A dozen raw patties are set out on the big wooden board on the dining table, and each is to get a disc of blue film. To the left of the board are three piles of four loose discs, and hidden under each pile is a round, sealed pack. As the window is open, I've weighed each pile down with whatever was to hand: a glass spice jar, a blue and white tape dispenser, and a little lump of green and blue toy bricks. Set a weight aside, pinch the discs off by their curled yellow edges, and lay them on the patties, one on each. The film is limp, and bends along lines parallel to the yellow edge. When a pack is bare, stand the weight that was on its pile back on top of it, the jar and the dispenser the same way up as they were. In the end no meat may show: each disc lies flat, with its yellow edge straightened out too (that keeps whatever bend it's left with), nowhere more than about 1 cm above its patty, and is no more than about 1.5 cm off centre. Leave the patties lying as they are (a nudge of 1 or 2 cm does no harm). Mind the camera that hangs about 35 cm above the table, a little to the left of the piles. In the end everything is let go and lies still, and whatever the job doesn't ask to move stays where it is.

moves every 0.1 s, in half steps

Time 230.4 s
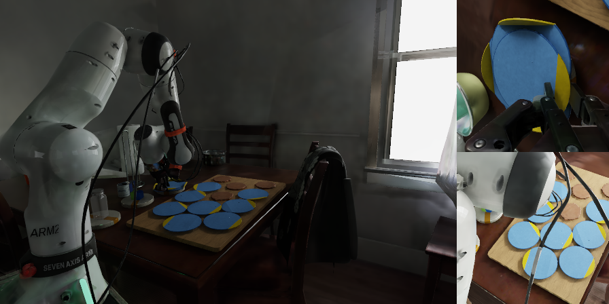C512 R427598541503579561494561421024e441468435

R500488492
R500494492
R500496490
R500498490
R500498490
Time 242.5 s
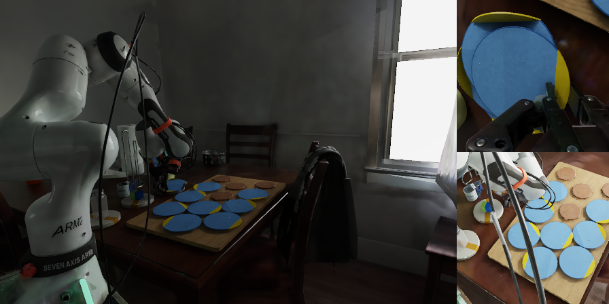C512 R426601538503589545492545411019e410473444

R502496500500500498494
hold
Re504500500
Re504502502
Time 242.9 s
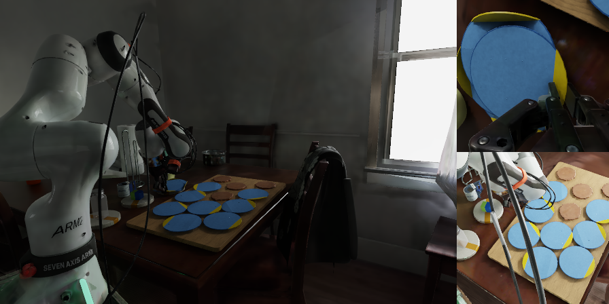C512 R426600537503589545492545411015e410473444

hold
R502498504
R502498504
R500498506
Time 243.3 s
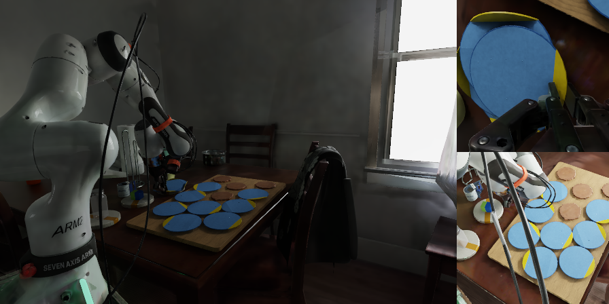C512 R426601537504589545493545411015e411472444

R500498506
R500498506
R500498506
R500498506
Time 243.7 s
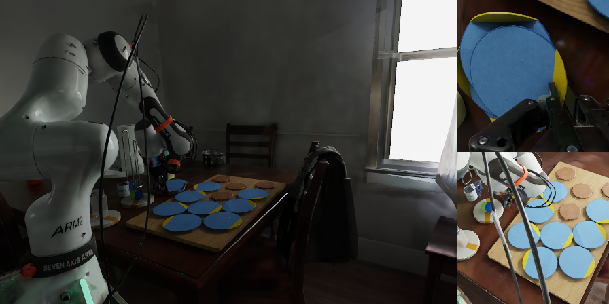C512 R426600537504589545492545411015e411472444

R500498506
R500498504
hold
hold
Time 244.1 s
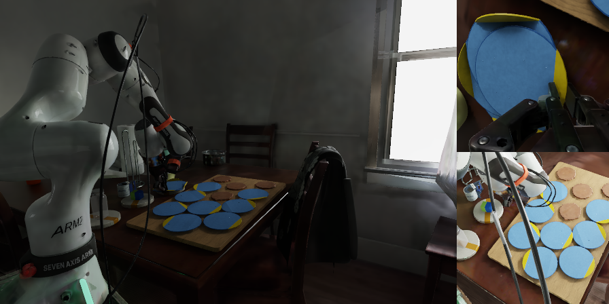C512 R426600538504589545492545411015e411472444

hold
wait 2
R500500500
R500498500500500500493
R500496500500500502493
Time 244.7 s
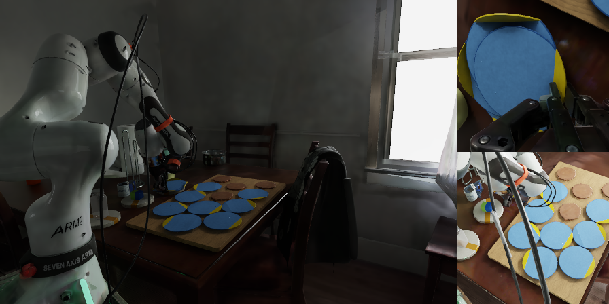C512 R426600538504589545493546411011e411472444

R500494500498500502492
R500492498
R500490496498500502493
R498490492498498500495
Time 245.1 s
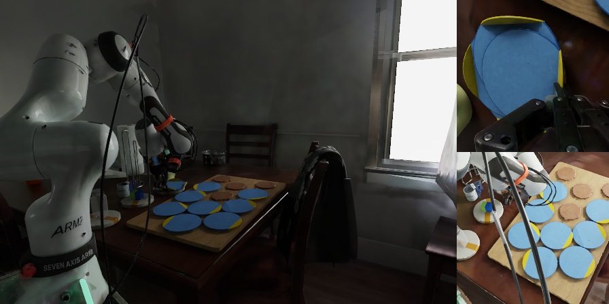C512 R426599539504589546492546412003e411472444

R496492492
R496492492
R496492492
R496492492
R496492492
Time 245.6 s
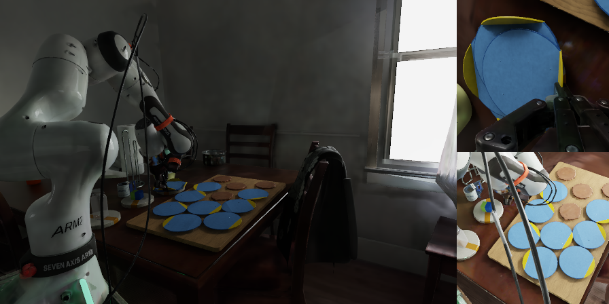C512 R427599539504589546493546412002e411472444

R496492492
R496494494
R498496496
hold
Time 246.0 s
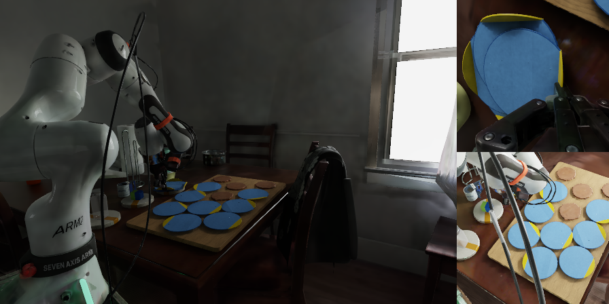C512 R426598538504589545493545411002e410472444

hold
hold
R502474502504500500498
R500448506510500500498
R502402512518500499498
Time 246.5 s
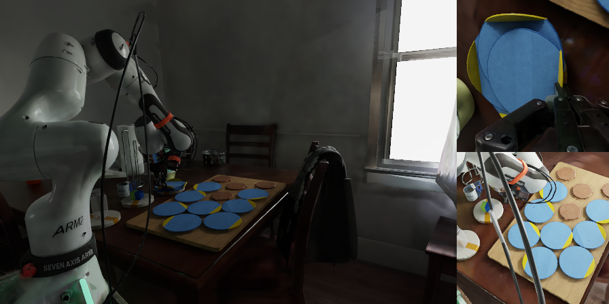C512 R426595539503588547493547412002e410470442

R502366514524500499498
R506338514528500497498
R510324512530500495498
R548344502528502493498
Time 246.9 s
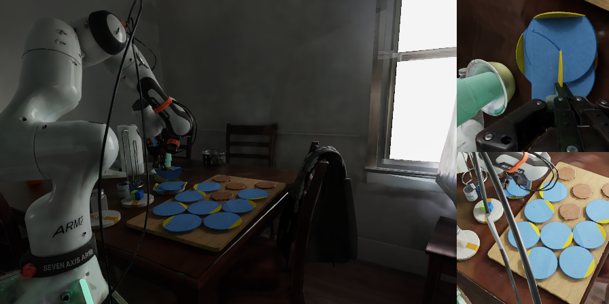C512 R426574543502582557492557418002e413461434

R584370491526504491498
R623418478522506491498
R649454467518506493498
R641476465514508496498e628474428
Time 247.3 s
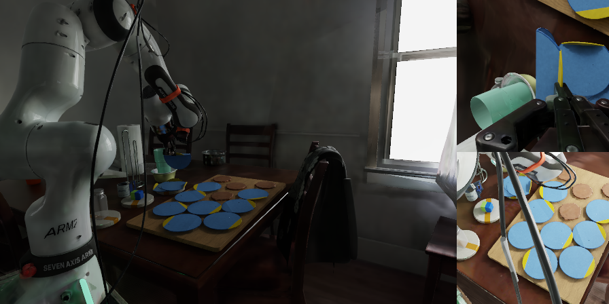C512 R440561543504576565492565424002e424454424

R629484468512508496498e618484432
R591486479508506494498e582488447
R558486488508504494498e549490460
R528488493504504494498
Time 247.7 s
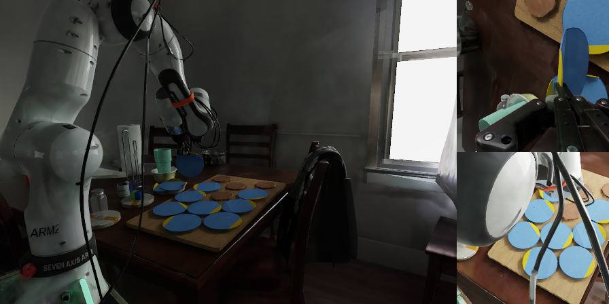C512 R454560539505574567490567427002e437453418

R506492496502502494498
R498494500502502494498
R498494500502502494498
R502494500502504494498
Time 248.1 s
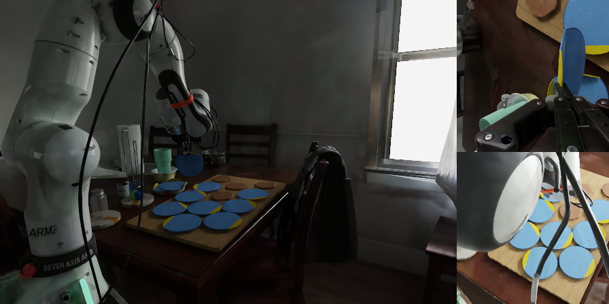C512 R453559540506574567491568427002e438453417

R506494496502504496498
R508496494
R508496494e492496496
R504498498e492498502
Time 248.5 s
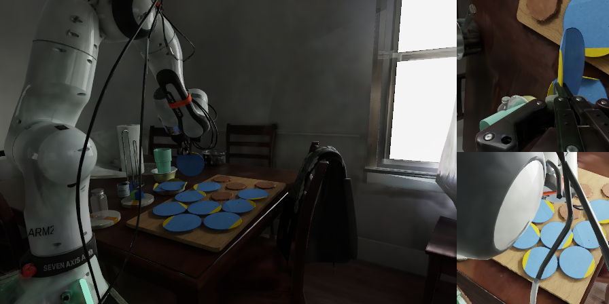C512 R454559538508573567491568427002e438452416

hold
R498494512
R496496514
R496500510
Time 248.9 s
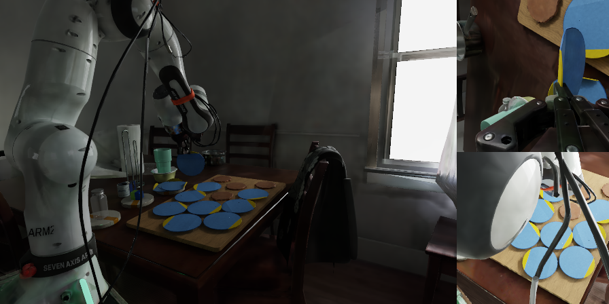C512 R454558538509573568491568428002e438452415

R498504508
R500508504
R500510502
R502510500e496502504
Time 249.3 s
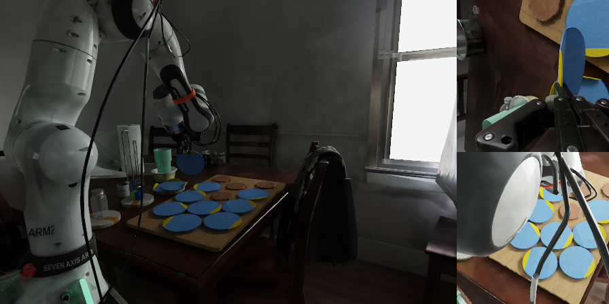C512 R454558539509573568491569428002e438452416

R502508500
hold
hold
hold
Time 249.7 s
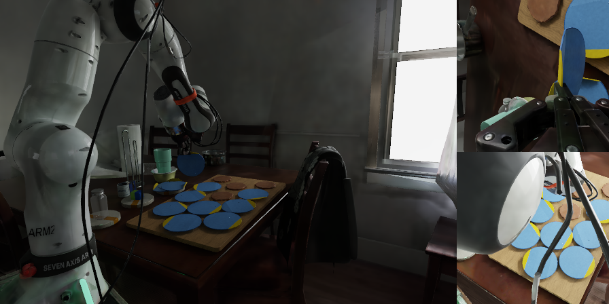C512 R455559540508573568490568428002e438453417

R498496498
R498498498
R498496498e492498502
R502494504500500498498e492498502
R506488512502502498498e494500502
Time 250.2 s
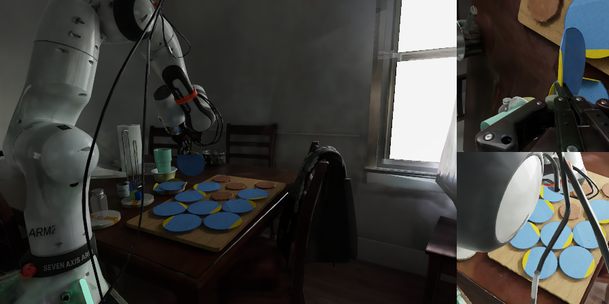C512 R455559540509573568491568428002e438453417

R513482524504504496498e496500502
R519476531508504494498e500500500
R529474537508506490498e504502500
R541472545510510488498e506502502
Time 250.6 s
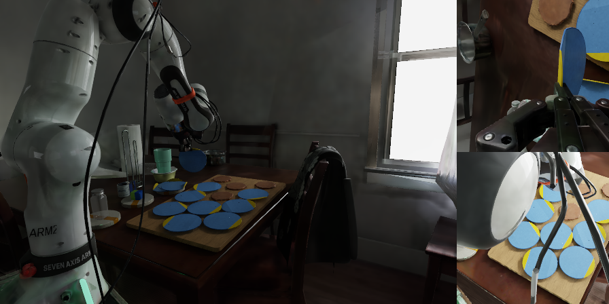C512 R457555544511571570491571430002e437453418

R552470552508512486498e506504504
R562470554507514484498e506506508
R572474552503516482498e508508510
R580478547501518482498e506510512
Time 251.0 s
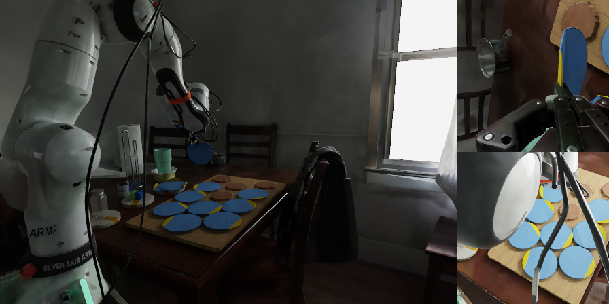C512 R464549552520566572490575435002e437453418

R585478543497520482498e506510512
R591482537493520482498e506510514
R597488529489520482498e506510514
R601496519485520484498e507512516
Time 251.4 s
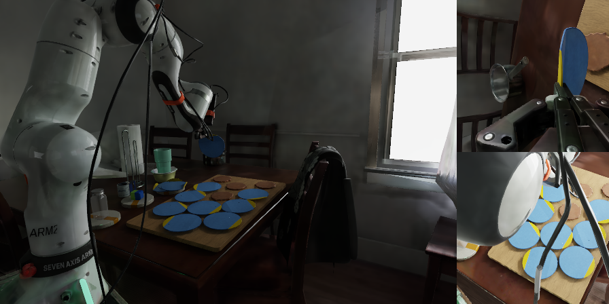C512 R476543558532564570490576436002e438454419

R600504509482520487498e507512516
R598512501478520489498e507512516
R594520491474520493498e505512516
R588528483470518497498e505512516
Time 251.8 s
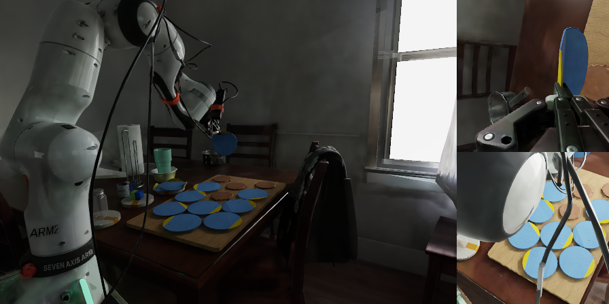C512 R490542559541567562486572432002e439455421

R579536475466514501498e505512516
R567544468464510507498e505514516
R555552464464506511498e505514516
R543558461464502515498e505514516
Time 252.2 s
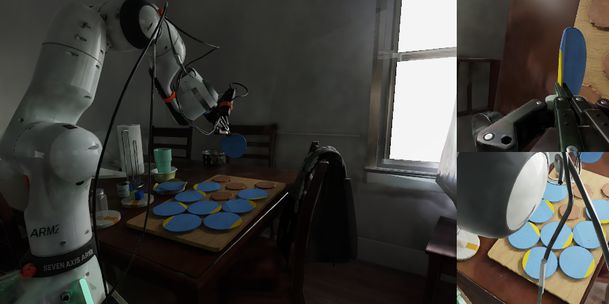C512 R500544557543575550480562424002e439457423

R531562459467500519498e505514516
R519562459467496521498e505514516
R507562462469494523498e505512516
R495560464473490527498e505512516
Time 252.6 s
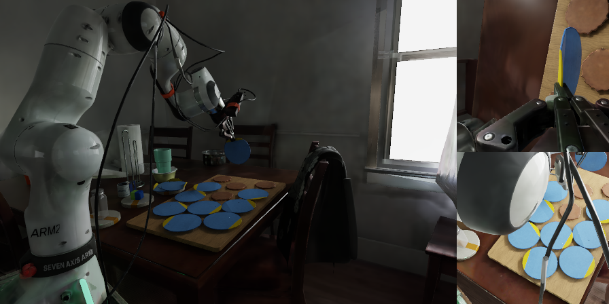C512 R503549553536584541476551417002e439458424

R485560468475488529498e504512514
R479556471479486529498e504512514
R473554475481484529498e504512514
R469550479485484527498e502510512
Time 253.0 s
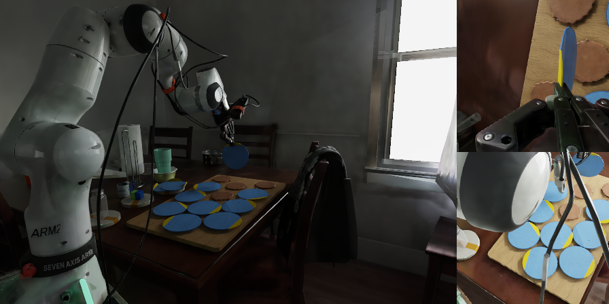C512 R502554550524590537474543413002e439459426

R467544481487484526498e502510512
R467540483489484524498e502510510
R470536485491484522498e504508508
R472532487491486520498e504508508
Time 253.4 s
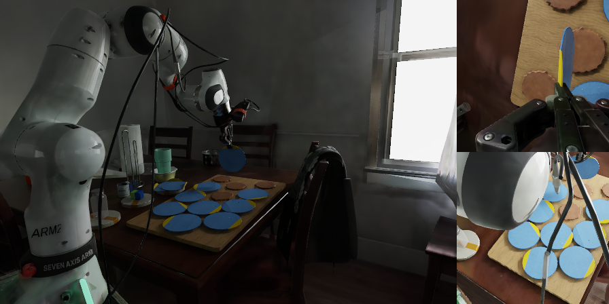C512 R499557550516592536476539411002e439459426

R476530487493490516498e504506506
R480526487492492514498e504506506
R484524487492492512498
R484524487492494510498
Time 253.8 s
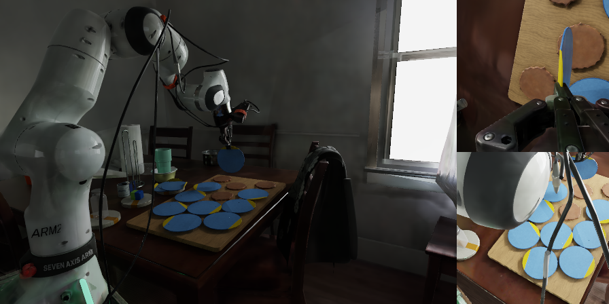C512 R498557550513593535476538410002e440460427

R486524486494494510498
R486524486494494510498
R488520488494494508498
R494512492496496506498
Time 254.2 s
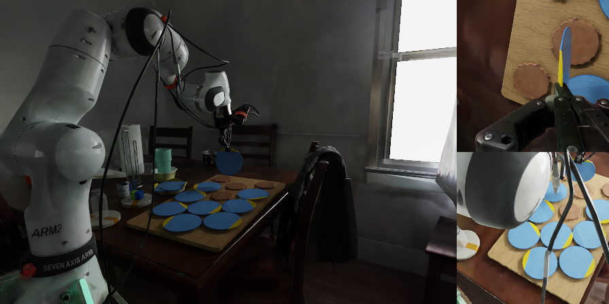C512 R497560548509594533477535409002e440460427

R496504496
hold
hold
hold
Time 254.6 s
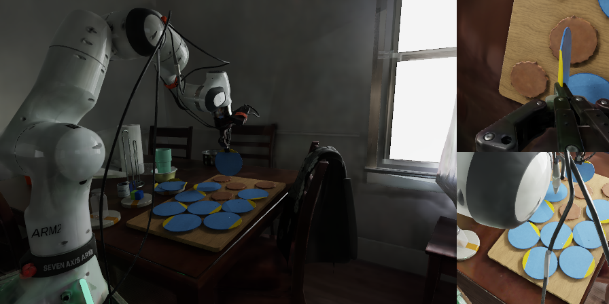C512 R496560548508594533477534409002e440461427

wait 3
R504520498
R504542498
R499558476
R495566456
R490560440508500496498
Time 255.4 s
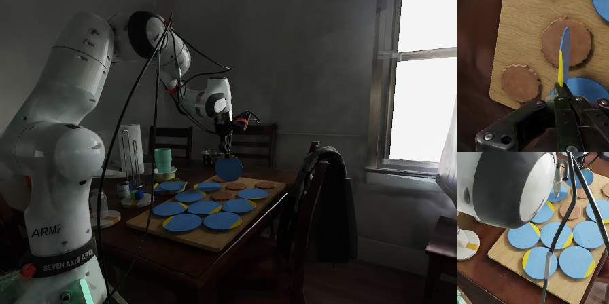C512 R496568545507595532477532408002e441461428

R486548430512500494498
R475536415518500493498
R467528399520500493498
R460530383522500493498
